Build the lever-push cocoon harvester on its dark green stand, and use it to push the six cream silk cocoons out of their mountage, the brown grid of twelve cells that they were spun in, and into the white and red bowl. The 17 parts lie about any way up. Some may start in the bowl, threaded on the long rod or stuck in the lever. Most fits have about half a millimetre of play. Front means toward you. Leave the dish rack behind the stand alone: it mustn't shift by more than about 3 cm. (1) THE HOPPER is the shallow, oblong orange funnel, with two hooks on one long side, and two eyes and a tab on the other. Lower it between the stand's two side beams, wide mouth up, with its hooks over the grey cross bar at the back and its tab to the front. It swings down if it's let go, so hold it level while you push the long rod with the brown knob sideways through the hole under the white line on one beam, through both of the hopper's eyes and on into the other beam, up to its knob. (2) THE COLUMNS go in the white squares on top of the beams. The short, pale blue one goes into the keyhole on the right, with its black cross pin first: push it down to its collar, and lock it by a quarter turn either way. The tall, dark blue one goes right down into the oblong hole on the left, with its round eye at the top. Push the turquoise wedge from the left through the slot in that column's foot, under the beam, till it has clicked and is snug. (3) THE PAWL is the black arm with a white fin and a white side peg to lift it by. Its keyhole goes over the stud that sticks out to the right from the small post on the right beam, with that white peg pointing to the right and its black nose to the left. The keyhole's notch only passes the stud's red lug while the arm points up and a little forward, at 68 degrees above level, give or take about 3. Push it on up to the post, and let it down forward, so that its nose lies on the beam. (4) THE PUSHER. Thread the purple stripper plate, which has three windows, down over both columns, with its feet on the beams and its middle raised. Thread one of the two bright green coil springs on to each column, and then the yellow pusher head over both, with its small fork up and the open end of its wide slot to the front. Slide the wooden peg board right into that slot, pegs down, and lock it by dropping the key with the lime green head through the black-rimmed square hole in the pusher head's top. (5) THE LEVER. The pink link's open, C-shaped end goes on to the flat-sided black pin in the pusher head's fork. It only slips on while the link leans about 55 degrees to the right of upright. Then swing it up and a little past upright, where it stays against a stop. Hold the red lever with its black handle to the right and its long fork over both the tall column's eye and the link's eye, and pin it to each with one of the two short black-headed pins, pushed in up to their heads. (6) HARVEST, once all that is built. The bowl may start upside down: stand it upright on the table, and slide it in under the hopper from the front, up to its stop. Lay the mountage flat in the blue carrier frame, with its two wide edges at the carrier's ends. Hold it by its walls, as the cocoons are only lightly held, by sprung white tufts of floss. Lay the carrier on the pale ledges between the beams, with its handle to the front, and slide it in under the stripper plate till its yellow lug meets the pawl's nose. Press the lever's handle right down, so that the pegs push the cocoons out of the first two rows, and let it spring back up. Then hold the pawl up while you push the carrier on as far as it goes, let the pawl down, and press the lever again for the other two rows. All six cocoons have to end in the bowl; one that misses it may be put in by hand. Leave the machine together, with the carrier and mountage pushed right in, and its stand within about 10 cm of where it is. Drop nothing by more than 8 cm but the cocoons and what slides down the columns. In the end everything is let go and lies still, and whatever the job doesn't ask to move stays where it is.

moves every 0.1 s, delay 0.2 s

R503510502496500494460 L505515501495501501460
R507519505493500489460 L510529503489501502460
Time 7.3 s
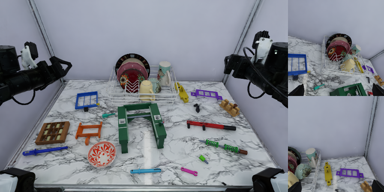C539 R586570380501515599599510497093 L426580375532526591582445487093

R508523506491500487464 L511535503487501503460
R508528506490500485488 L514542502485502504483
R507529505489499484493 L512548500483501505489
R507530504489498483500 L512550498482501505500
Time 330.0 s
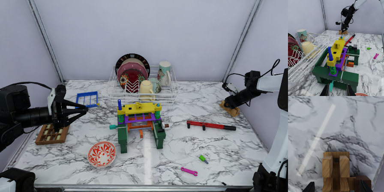C539 R624658416490587548589487543058 L450603347589518543542506410024

R494505513504499499500
R494503512504499499500
R493503512503498499500
R493503512503498499500
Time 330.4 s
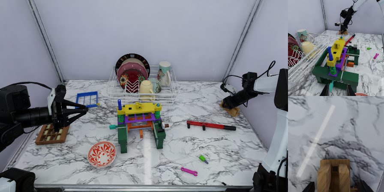C539 R624661418490587548590487542058 L450603347589518543542506410024

R493503512503498499500
R494501509503498499500
R494499508503499500500
R494497507503499500500
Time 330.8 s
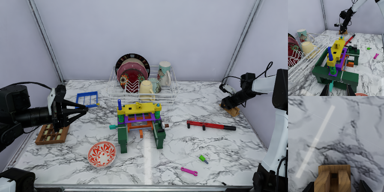C539 R623663420490587548589487543058 L450603347589518543542506410024

R494496507503499499500
R494497507503498499500
R494497506503498499500
R495497505503498499500
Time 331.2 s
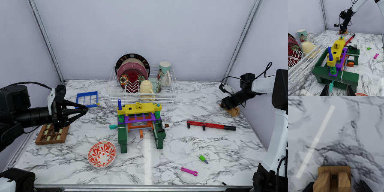C539 R623663420490587548590487542058 L450603347589518543542506410024

R497498503
hold
hold
hold
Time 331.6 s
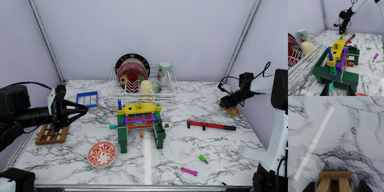C539 R622662422491586551589484543058 L450603347589518543542506410024

R500501498
R500501498
R500501498
R500501498
R500501498
R500501498
R500501498
R500501498
R500501498
R500501498
R500501498
R500501498
R500501498
R500501498
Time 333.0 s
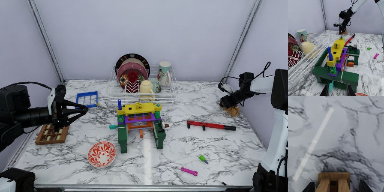C539 R622662422491585551589484543058 L450603347589518543542506410024

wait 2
R500499500500500501460
R500499500500500501460
R500499500500500501460
R500499500500500501467
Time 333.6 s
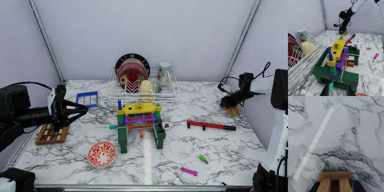C539 R622663422491586551589484543039 L450603347589518543542506410024

R500499500500500500467
R500499500500500500467
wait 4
R500493500 L502486504499500499520
R500487500 L504471507499499499520
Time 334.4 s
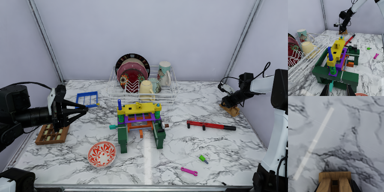C539 R622663422491586551589484543034 L450603347589518543542506410024

R500484500 L505465508499499499513
R497471501500501502490 L509450514499497499500
R495458503 L511445518497494499500
R484452505503502506490 L515447522494491498500
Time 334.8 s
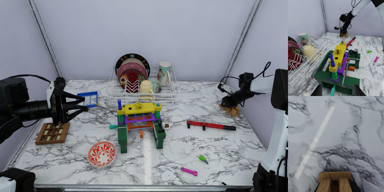C539 R622663420490587549589486544034 L451596349589517543542507410043

R474450508505504509490 L516454524493489497500
R463454508504504512490 L515464524492488496500
R467465508503503511490 L509476520493489497500
R464468506502504513490 L513476521494487494500
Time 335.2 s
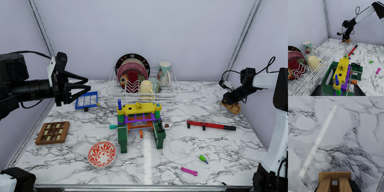C539 R619655419487587547590490542034 L457579354588515545545505411043

R463466503502506515490 L518476522494486492500
R457462501502507517490 L526469524495485489500
R464464504504505513490 L517468522498486490500
R462464501503505514490 L516469521499485487500
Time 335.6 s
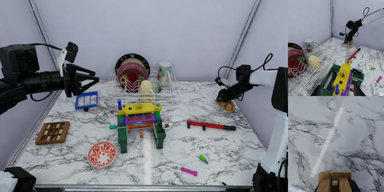C539 R608650418478587544592504538034 L464575360584518551553494415043

R461467497500506515490 L517471518499485485500
R457467493498507517490 L525469517499485482500
R464471495500505514490 L519471515500488485500
R463470492499505515490 L515471514500487483500
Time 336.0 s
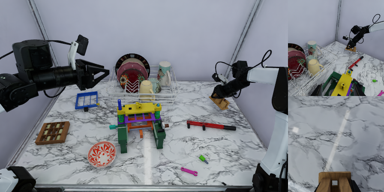C539 R599645417471585544593513535034 L471573363580514558559487420043

R463471489498505516490 L514470511500486481500
R458471484495506517490 L520470508500486479500
R465477487496504514490 L516474506500490483500
R464477485495504514490 L512478506499489482500
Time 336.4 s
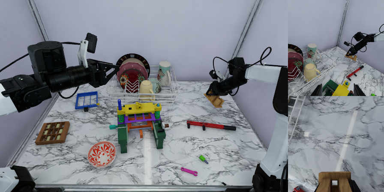C539 R588638414462582543592527529034 L480570365576507564564476427043

R464477482494505515490 L511479504498488480500
R460476479492505517490 L515480500498488478500
R455472475491505518490 L519488496496489477500
R454471474490505518490 L515495497495488477500
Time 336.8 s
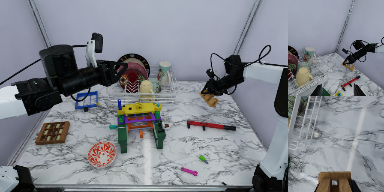C539 R580634410456580540589538524034 L485568365573501569565467432043

R457473473489505518490 L512499496494488478500
R459475472488505517490 L510503493493489478500
R459475471486505517490 L508504491493489477500
R462477472487504516490 L505505491493490477500
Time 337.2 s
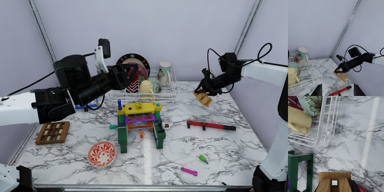C539 R566627402445576533583554515034 L494569361567493574562451439043

R461476471485504517490 L504509488492490477500
R461475470484504517490 L502512486491490476500
R465477472485504515490 L500511486492491477500
R464476471484503515490 L498516483491491477500
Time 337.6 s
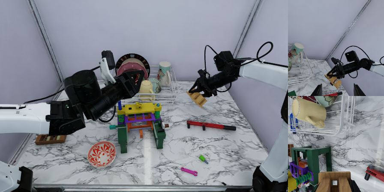C539 R556622394436573526576565504034 L498573356560487579556437447043

R463475469483503515490 L495520482490491476500
R468477473484503513490 L494518483491492478500
R467476474483502513490 L491523482490493478500
R468475475483502512490 L488526483490492478500
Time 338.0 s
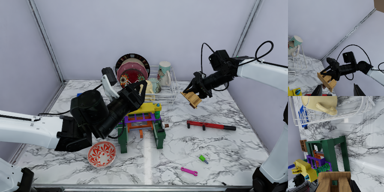C539 R548618388430570518569572492034 L500579350555484582548425454043

R469473478484502512490 L487528482490493479500
R464469478483501512490 L486533483490494480500
R462466477481501513490 L483535485491494481500
R468469482484501511490 L483526490493494484500
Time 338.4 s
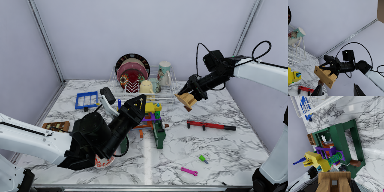C539 R539615380425566506563574476034 L500590343548483586535414464043

R465473481481501511490 L487514494495495488500
R463475481477501510490 L490502499497497491500
R469480486481500508490 L492498500498498494500
R464481486478500507490 L495501500499499497500
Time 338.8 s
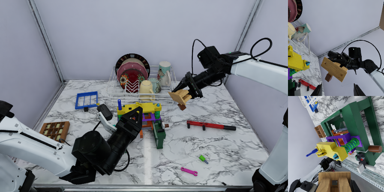C539 R532608375420561499557575466034 L497597340544483588527409469043

R462483486476500506490 L496503500
R454482486472499506490 L496503500
R449482485470498506490 L497504500
R462487489476498505490 L498503499
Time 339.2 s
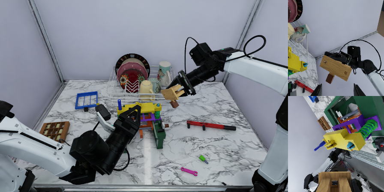C539 R522603371418556489554570452034 L496596340542482589524408470043

R466490490477499503490
R469492491479499503490
R466490493480498503490
R472493493484498503490
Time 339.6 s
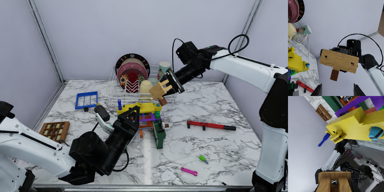C539 R511601368417550477552559439034 L495596341542482589524408470043

R476495493485498502490
R480496494487498502490
R480495495489498502490
R480496495490497502490
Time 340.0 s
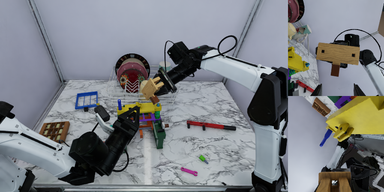C539 R504600368417546470553551432034 L495596340542482589524408470043

R482497494490497502490
R483497495491497502490
R485497494491498502490
R485497494491498502490
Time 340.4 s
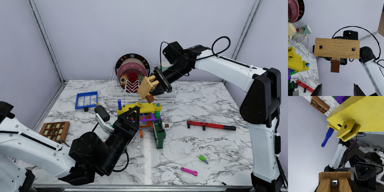C539 R500600367417545467553546429034 L495597340542482589524408470043

R487496494493498502490
R488495496495497503490
R491496496496497503490
R493496496496498503490
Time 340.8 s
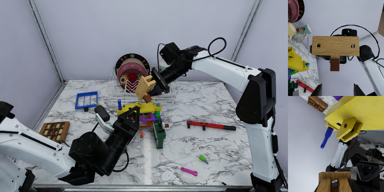C539 R497601367417543465553542426034 L495597340542482589524408470043

R494497496496498502490
R494497496497498502490
R494498496498498502490
R495499497
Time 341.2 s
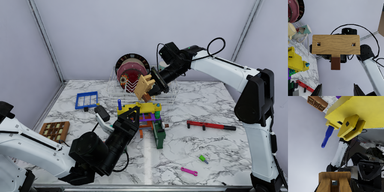C539 R497600367417542463553541426034 L495597340542482589524408470043

R497499499
hold
R500499502
R500499502
